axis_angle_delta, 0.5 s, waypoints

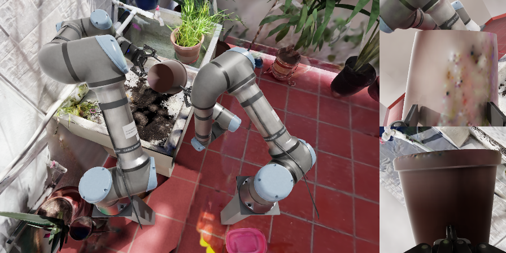R 471 16 279, 51 81 27, -58 56 -59, 0. L 549 138 322, -51 -81 -27, -58 56 -59, 83. Camera -183 -19 1080, 48 0 -88, -1 -100 -1

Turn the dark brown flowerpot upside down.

right position: 0.0 0.0 -3.3; rotation: 0.51 0.81 0.28 39.4
left position: 0.0 -0.2 -3.4; rotation: 0.52 0.81 0.27 39.5; gripper: 8.3
